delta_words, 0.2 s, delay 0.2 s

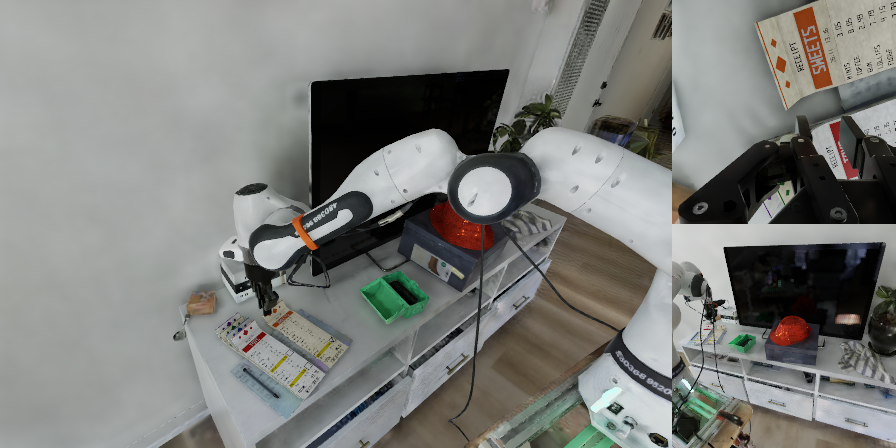R -155 655 617, 3 100 -5, 57 -6 -82, 28. Camera 731, 3 53 85, 100 -5 0

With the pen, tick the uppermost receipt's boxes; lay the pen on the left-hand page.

R right 3 up 21 near 45 tipaway 1 cw 23 tipright 4 close 1
